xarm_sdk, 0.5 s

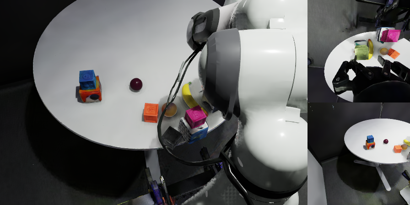R 455 -227 199, 1 1 -100, -12 99 1, 81. Camera -75 213 1025, 50 -19 -84, -35 -94 0
arm.set_servo_cartesian([454.9, -227.5, 198.8, 179.6, 0.8, -172.9])
arm.set_gripper_position(777)

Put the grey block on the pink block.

arm.set_servo_cartesian([400.8, -127.2, 200.6, 179.4, -0.3, -203.4])
arm.set_gripper_position(769)
